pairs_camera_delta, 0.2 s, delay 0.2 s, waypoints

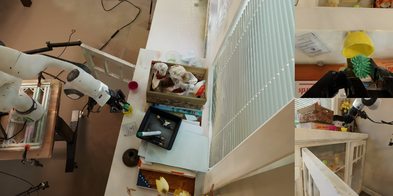R -113 50 1191, 63 44 64, 17 -88 44, 31. Camera 1150, 1 -45 -89

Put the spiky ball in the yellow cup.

position x=+0 y=+3 z=+4 rotation rx=-0.1 ry=+0.1 rz=+0.1 grip=-31
